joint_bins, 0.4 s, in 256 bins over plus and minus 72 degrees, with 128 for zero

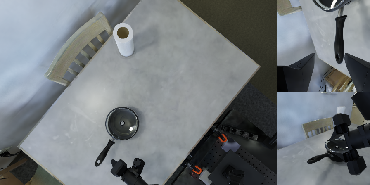R joints 34 125 109 -25 18 125, 527 291 196, 77 14 -62, -63 23 -74, 46. Camera 633 -2 1054, 2 -2 -100, -78 -63 0

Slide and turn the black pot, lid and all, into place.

done
